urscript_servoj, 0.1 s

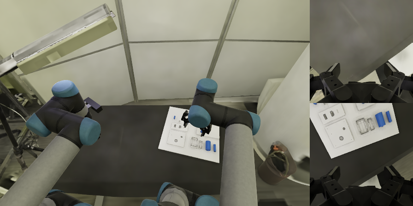R joints -205 -113 118 -92 -89 15, 340 -254 280, -3 4 -100, -63 -78 -1, 85. L joints -204 -117 115 -90 -90 17, 331 247 320, 2 -2 -100, -66 -75 0, 85. Camera -113 -48 970, 69 -2 -72, -5 -100 -2
servoj([-3.5698, -1.9777, 2.0599, -1.6082, -1.5554, 0.2573]) # right
rq_move(0) # right
servoj([-3.5615, -2.0448, 2.0097, -1.5623, -1.5786, 0.3050]) # left
rq_move(0) # left

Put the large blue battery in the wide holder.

servoj([-3.6751, -1.7994, 2.1710, -1.9130, -1.5624, -0.0031]) # right
